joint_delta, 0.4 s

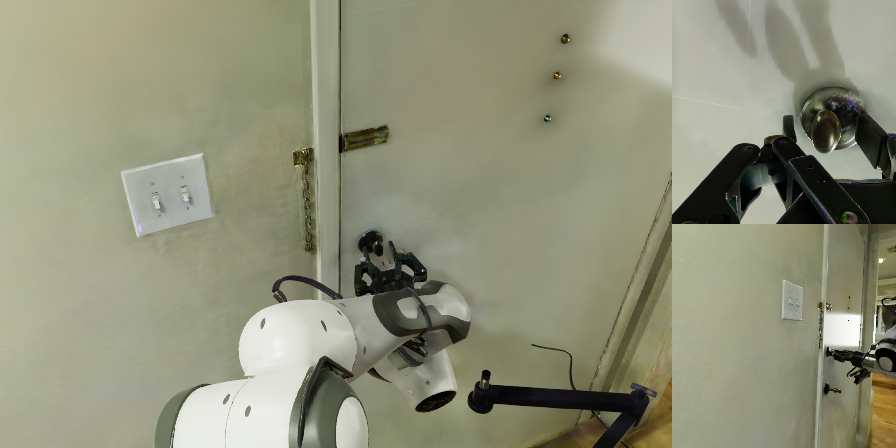R joints 1 33 -41 -108 155 117 -148, 722 -388 376, 99 -13 8, 13 99 -11, 46. Camera -130 -3 1146, 75 -26 -60, -33 -94 0

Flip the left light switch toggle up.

R500503500500503490498501
